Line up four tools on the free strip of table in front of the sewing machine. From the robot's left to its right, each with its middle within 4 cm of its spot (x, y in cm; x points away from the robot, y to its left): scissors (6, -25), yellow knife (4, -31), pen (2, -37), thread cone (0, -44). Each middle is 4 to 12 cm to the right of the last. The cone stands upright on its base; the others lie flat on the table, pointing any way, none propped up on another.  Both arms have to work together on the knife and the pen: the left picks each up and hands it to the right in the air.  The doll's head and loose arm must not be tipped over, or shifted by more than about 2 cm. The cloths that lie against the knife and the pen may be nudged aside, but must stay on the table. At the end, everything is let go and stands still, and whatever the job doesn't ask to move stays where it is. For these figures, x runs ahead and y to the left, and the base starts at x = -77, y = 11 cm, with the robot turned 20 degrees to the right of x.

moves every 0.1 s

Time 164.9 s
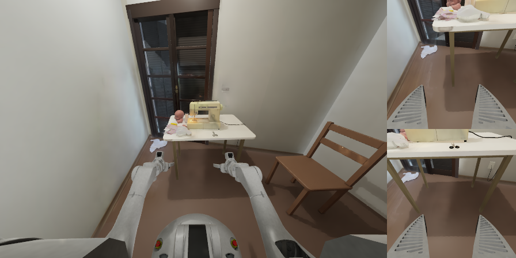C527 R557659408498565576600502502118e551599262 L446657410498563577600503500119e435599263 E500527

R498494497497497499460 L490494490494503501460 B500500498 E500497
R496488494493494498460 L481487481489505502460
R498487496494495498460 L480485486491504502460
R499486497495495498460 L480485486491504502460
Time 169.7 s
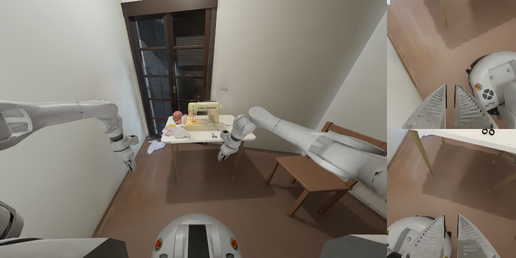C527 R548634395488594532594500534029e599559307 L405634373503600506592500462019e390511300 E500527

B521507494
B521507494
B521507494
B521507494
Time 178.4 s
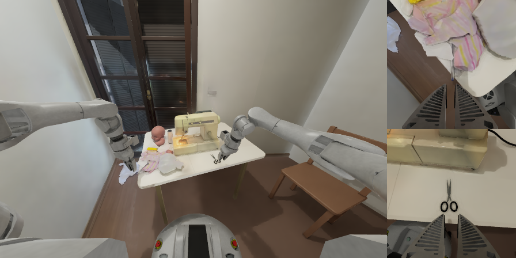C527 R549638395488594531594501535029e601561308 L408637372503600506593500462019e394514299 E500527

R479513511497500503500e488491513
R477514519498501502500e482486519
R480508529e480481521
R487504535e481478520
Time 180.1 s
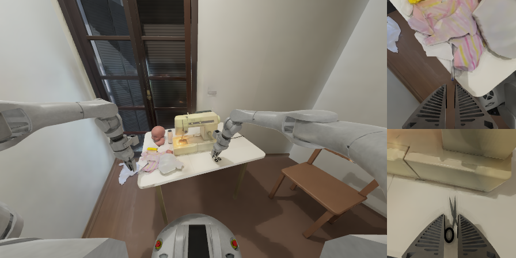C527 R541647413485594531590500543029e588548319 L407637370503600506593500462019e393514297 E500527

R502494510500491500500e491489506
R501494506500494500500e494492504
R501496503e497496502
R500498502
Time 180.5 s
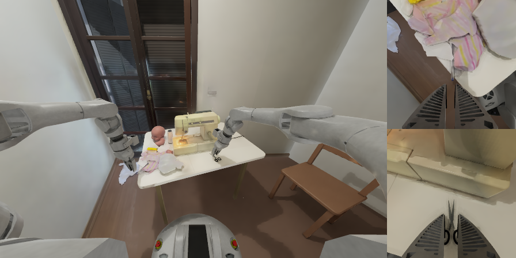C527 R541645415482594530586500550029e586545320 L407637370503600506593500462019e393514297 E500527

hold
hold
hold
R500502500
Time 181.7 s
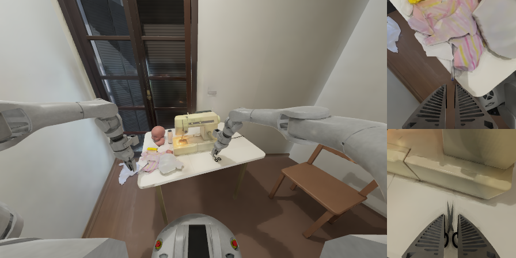C527 R541647416482594530586500551029e585546321 L407637370503600506593500462019e393514297 E500527

R500506497
R500506497
R500507498
R500507498
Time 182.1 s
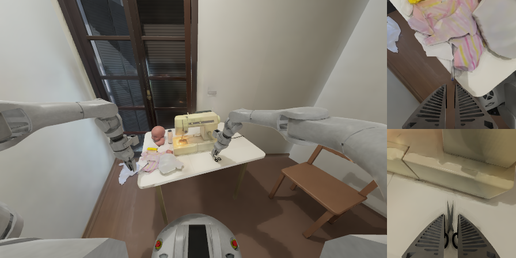C527 R541648416482594530586500551029e585547320 L407637370503600506593500462019e393514297 E500527

R500506498
R500500500
hold
R500500499
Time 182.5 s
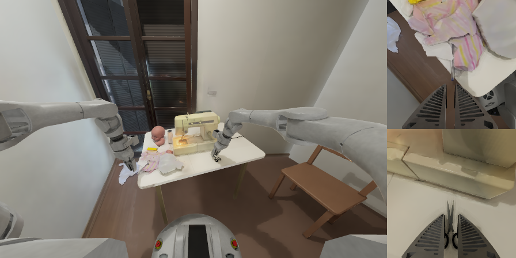C527 R542647418482594530586500550029e585546322 L408637372503600506593500462019e394514299 E500527

hold
R501501498500500500470
R501501498500500500470
R500501499500500500489
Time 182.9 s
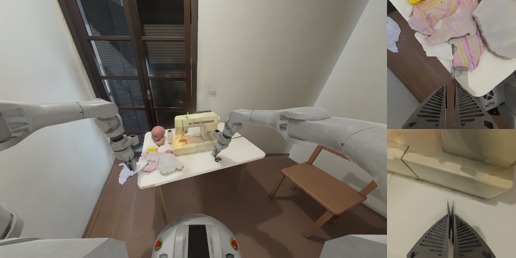C527 R542647418482594530586500551006e586546322 L408637372503600506593500462019e394514299 E500527

R499501499500500500494
R500501499500500500494
R500500499500500500494
R501483495
R502466492
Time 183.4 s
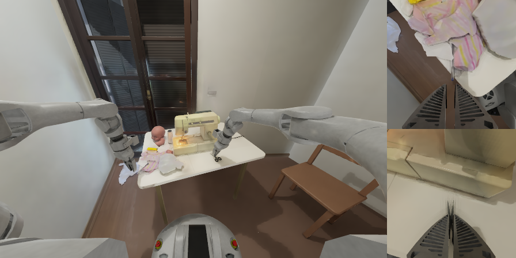C527 R542644416482594530586500551006e587545322 L408637372503600506593500462019e394514299 E500527

R503473496
R503490500
hold
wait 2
R486499495
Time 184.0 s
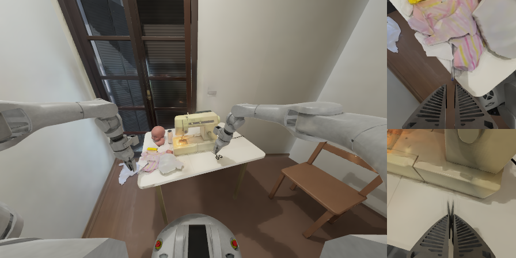C527 R542639416483594531586500550006e589542322 L408637372503600506593500462019e394514299 E500527

R471500491
R463503488
R476505490
R476505491
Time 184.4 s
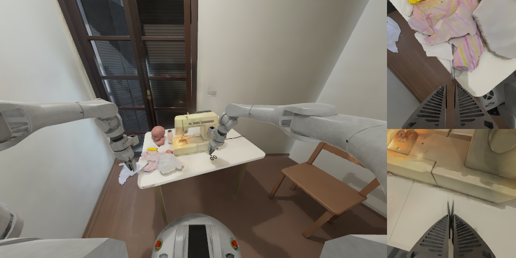C527 R531638413483594531587499550006e586544323 L408637372503600506593500462019e394514299 E500527

R469504489
R462504487
R475504491
R474504492e488499503
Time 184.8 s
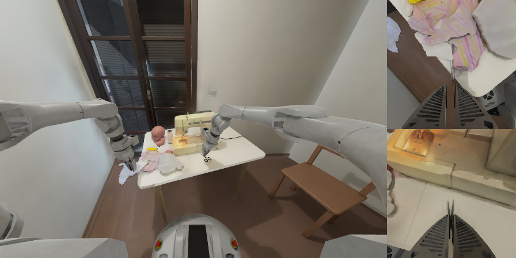C527 R520640409483594530586500550006e581545324 L408637372503600506593500462019e394514299 E500527

R468503491e483499504
R462500492500500500494
R474499496
R477510496
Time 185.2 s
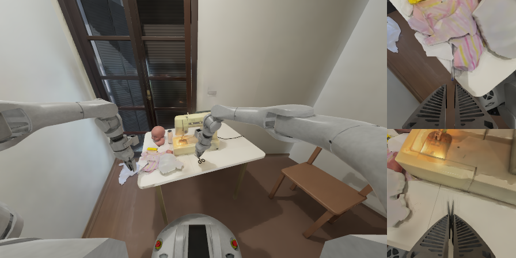C527 R510640406483594530586500550006e576545325 L408637372503600506593500462019e394514299 E500527

R475520494
R471524490
R483516493499500500522
R494508496499500500522
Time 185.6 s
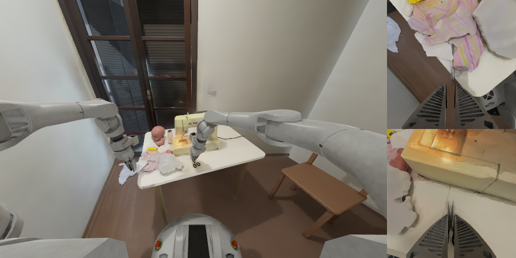C527 R501646404483594530586500550010e569549324 L408637372503600506593500462019e394514299 E500527

R499504499500500500517
R500504498
R500503498
R501503500
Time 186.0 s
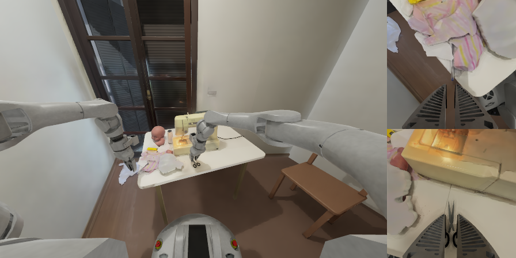C527 R501646404483594530586500550026e569549324 L408637372503600506593500462019e394514299 E500527

R500502500
R500488500
R499475500
R493471495502493503514
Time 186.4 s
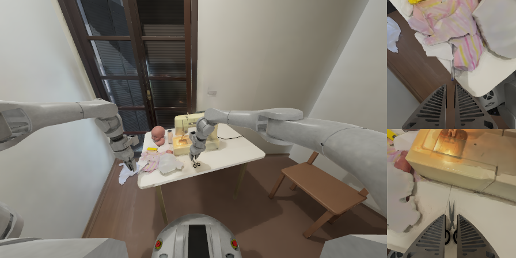C527 R500642403482594529586501552029e571547325 L408637372503600506593500462019e394514299 E500527

R488476490504486506514
R488479487505483506508
R487478488505484506500
R485478488505484507500
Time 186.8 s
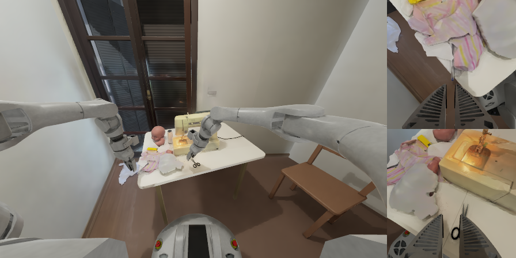C527 R494634396467590528571504570038e582544323 L408637372503600506593500462019e394514299 E500527

R486478489505484507500
R486479489505484507500
R487479488505484506500
R486479488506484506500
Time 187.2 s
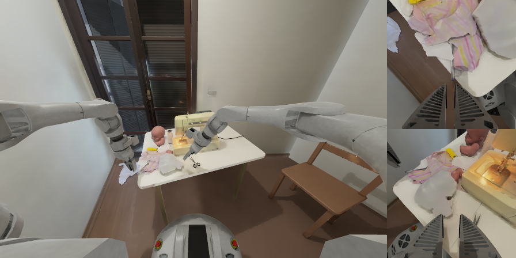C527 R488627390452584524552505585038e591542321 L408637372503600506593500462019e394514299 E500527

R486479488506484507500
R486480487505484507500
R486479488505484507500
R485479488505484507500
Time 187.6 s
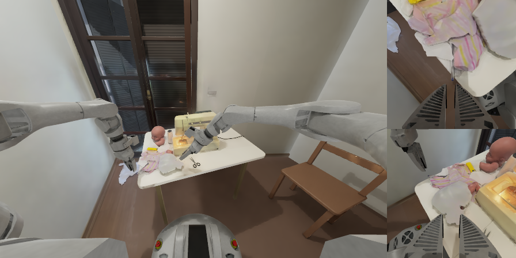C527 R482620384439578516529503596038e596540319 L408637372503600506593500462019e394514299 E500527

R485479488505484506500
R492486494504490504500
R498493500502497501500
R501498502
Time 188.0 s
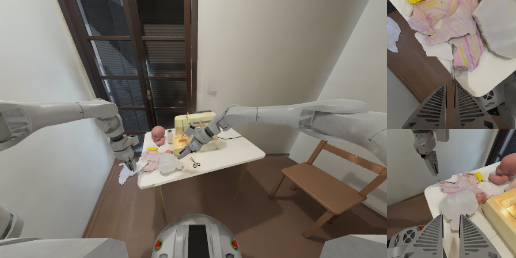C527 R479616381434574512518501598038e598540318 L408637372503600506593500462019e394514299 E500527

R500498501
hold
R501499501
hold
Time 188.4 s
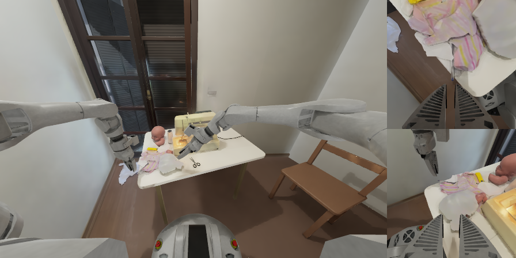C527 R479616381434574512518500598038e598539318 L408637372503600506593500462019e394514299 E500527

hold
L502502500e502499502
L508507500499501499500e505497506
L515510502e510494510
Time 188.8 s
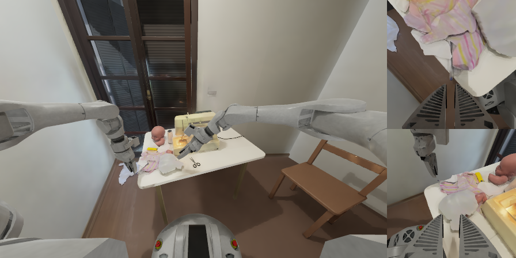C527 R479616382434574512518500598038e598539318 L408639371503600505592499462019e394513300 E500527

L517512504500501498500e513490512
L511510508e515487513
L505506511502499500500e515485512
L498502513503497501500e514485509
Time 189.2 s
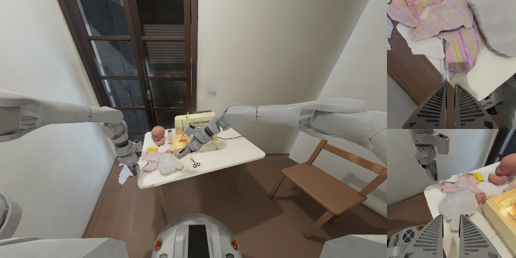C527 R479616382434574512518500598038e598539318 L412646370504600503593497463019e400509306 E500527

L492499513503497502500e511487506
L493496511503498501500e507491503
L498497507e503495501
L501497505
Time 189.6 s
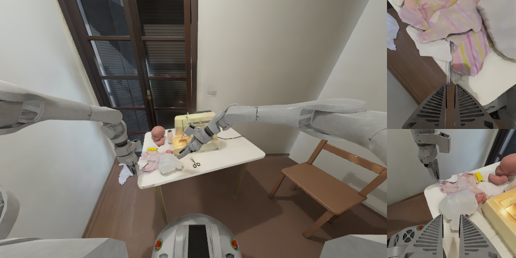C527 R479616382434574512518500598038e598539318 L410646372503600506594500465019e403506307 E500527

L502499502
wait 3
L500501501
L500502501
L499504501
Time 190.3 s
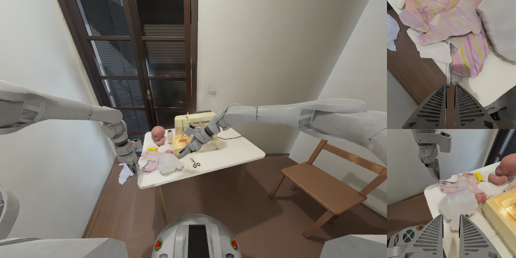C527 R479616382434574512518500598038e598539318 L410645373503600507594500465019e403506307 E500527

L499505500
L499505499
L499505499
L499505499
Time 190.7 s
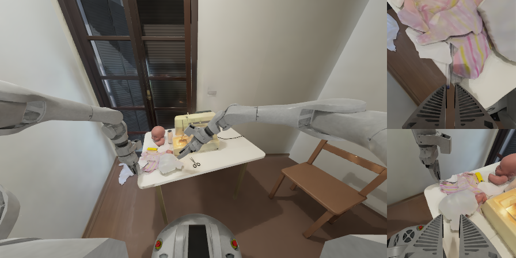C527 R479616382434574512518500598038e598539318 L410647374503600507594499465019e404507308 E500527

L499505499
L499505499
L499505499
L499504499
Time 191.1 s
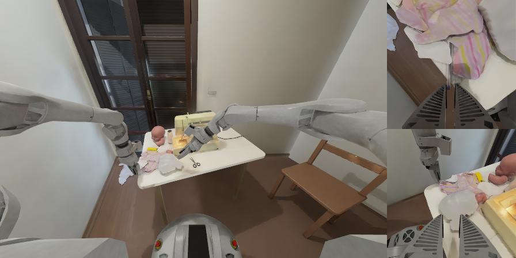C527 R479616382434574512518500598038e598539318 L410648374503600507594499465019e404507308 E500527

L499504499
L500500500
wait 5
L499500500500500500488
L499500500500500500488
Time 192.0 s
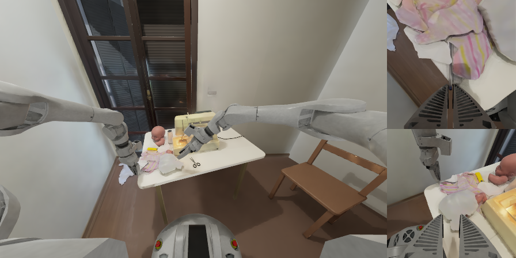C527 R479616382434574512518500598038e598539318 L410648374503600507594499465009e404507308 E500527

hold
hold
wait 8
L495500485
L490500471
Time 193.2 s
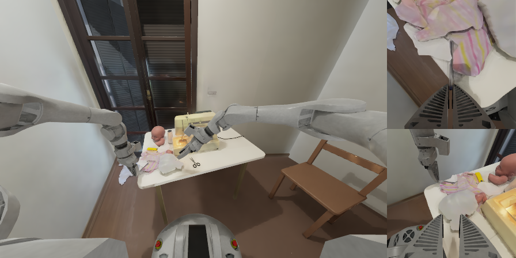C527 R479616382434574512518500598038e598539318 L409648370503600507594500465007e401507305 E500527

L488499466
L488493468
L489488469
L492488476
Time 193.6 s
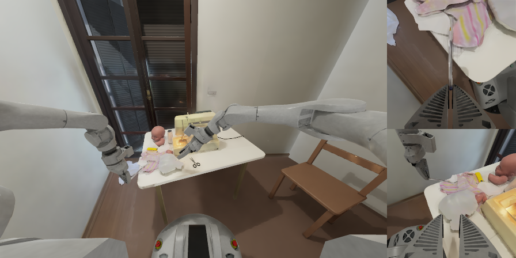C527 R479616382434574512518500598038e598539318 L404646357503600506594499465007e392505294 E500527

L509475492
L524461505
L534456512e515469507
L535458512e521467511
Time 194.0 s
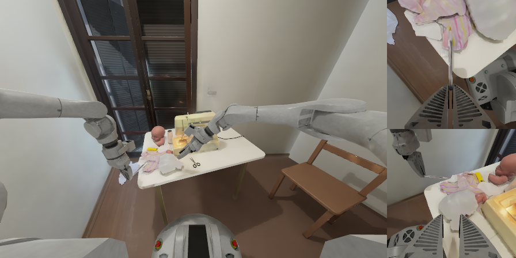C527 R479616382434574512518500598038e598539318 L413633356504600505594498466007e392499292 E500527

L521470515
L507489508
L502499500
hold
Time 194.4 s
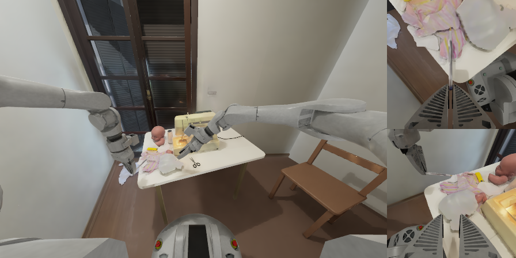C527 R479616382434574512518500598038e598539318 L416628359503600507594500465007e396494293 E500527

L502500499
L502500500
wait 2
L501500503e501499501
L503499515503502500500e504498505
L506499530506505500500e509495509
L509497545509508500500e515493514
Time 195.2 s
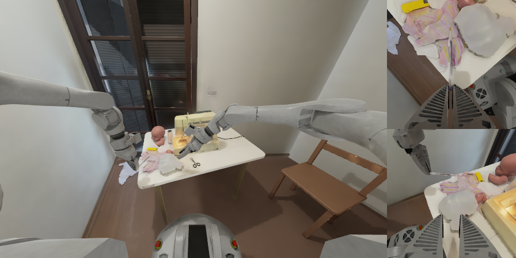C527 R479616382434574512518500598038e598539318 L418627367504599512592501461007e398493296 E500527

L516495554511512500500e520492518
L524492560512516500500e525492521
L534489559511521500500e529492523
L543489554510527500500e533493524
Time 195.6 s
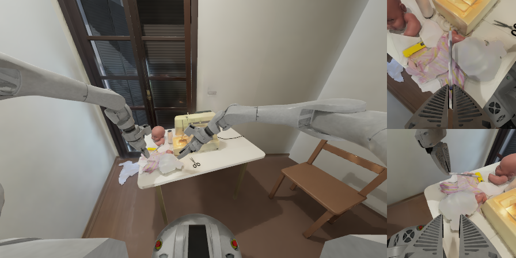C527 R479616382434574512518500598038e598539318 L427624387508597524582507443007e406490302 E500527

L551490543507531501500e536494523
L556492528504534502500e538495522
L557497511501537504500e539497520
L551501496498538506500e539498517
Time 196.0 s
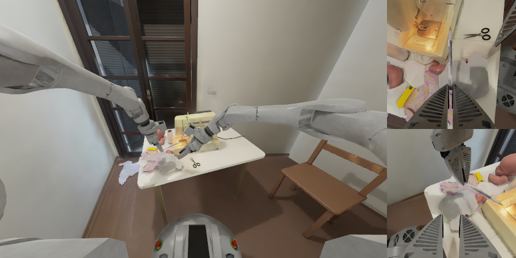C527 R479616382434574512518500598038e598539318 L448620399518595524547513413007e421488311 E500527

L542505484495536507500e537500515
L530507477493534509500e535502513
L519508474492530510500e531503510
L509507475492524509500e526503508
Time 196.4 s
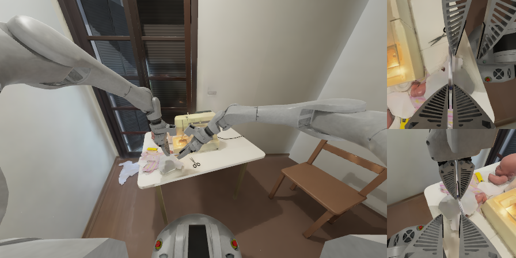C527 R479616382434574512518500598038e598539318 L461622388513599505496505400007e435488316 E500527

L503505480494518508500e519503505
L501503489497511505500e511502503
L501502496498505502500e505502502
hold
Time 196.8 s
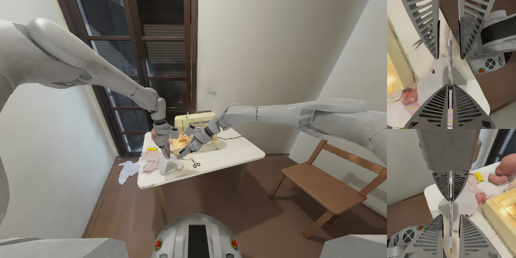C527 R479616382434574512518500598038e598539318 L461623384507600499483500401007e440488317 E500527

hold
hold
hold
hold
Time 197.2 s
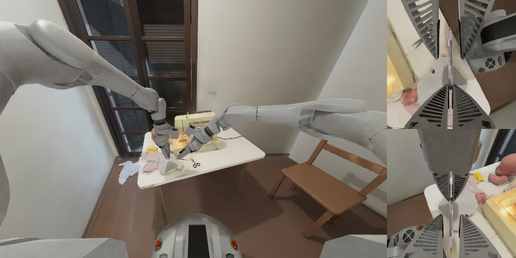C527 R479616382434574512518500598038e598539318 L461623384507600498482500402007e440488317 E500527

hold
hold
L500485501
L500470502501501499500
L500476504
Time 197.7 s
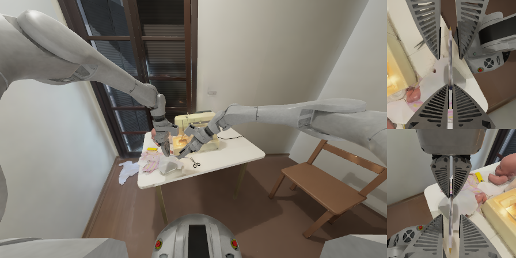C527 R479616382434574512518500598038e598539318 L461618385507600499482500402007e439486316 E500527

L500490502
L500498499
hold
R500500500500500500461
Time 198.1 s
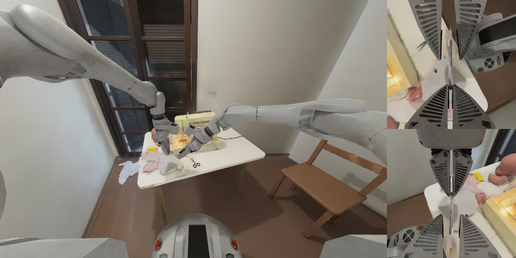C527 R479616382434574512518500598038e598539318 L461616385507600499481500402007e439485315 E500527

R500500500500500500461
R500500500500500500481
R501501501500500500493
R501501501500500500493
R500500500500500500493
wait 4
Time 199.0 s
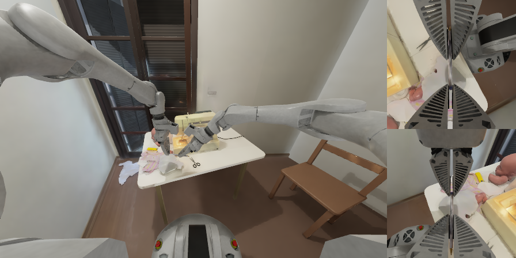C527 R479615381434574512518500598008e598539318 L461616385507600499481501402007e439484315 E500527

L500500500500499500517
L500500500500499500517
L500500501500500500511
hold
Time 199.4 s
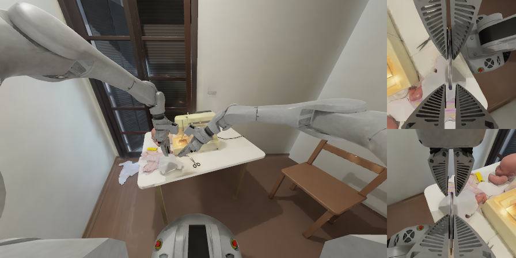C527 R479615381434574512518500598008e598539318 L461616385507600499481501402023e438484315 E500527

hold
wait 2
L494480501
L488459502
L491467505
